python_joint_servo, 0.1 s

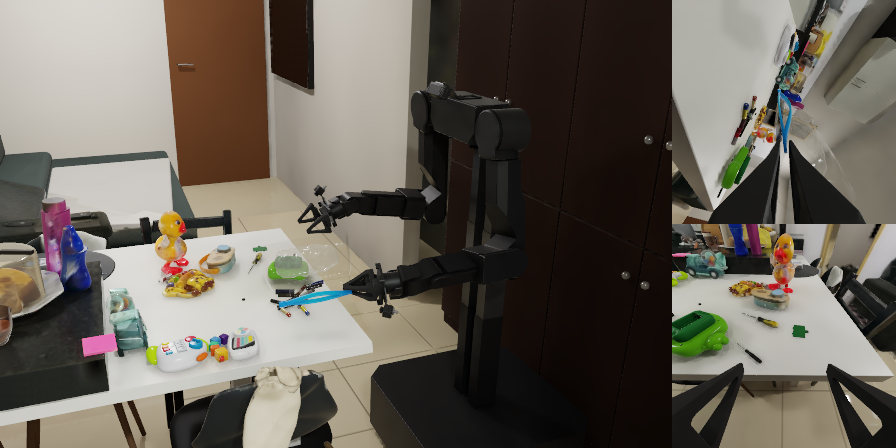R joints 5 6 -1 -104 -5 -1 31, 439 -238 82, 93 -1 -37, -1 -100 1, 99. L joints 1 -9 10 91 120 15 -18, 482 264 87, 97 -22 -6, 15 39 91, 10. Camera 1034 1684 820, -32 -88 -34, -94 34 0
right.servo_j([0.086, 0.102, -0.019, -1.821, -0.094, -0.009, 0.542])
right.gripper.move(0.099)
left.servo_j([0.012, -0.152, 0.172, 1.586, 2.103, 0.258, -0.316])
left.gripper.move(0.010)

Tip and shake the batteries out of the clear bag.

left.servo_j([0.018, -0.153, 0.166, 1.568, 2.091, 0.241, -0.322])
left.gripper.move(0.000)
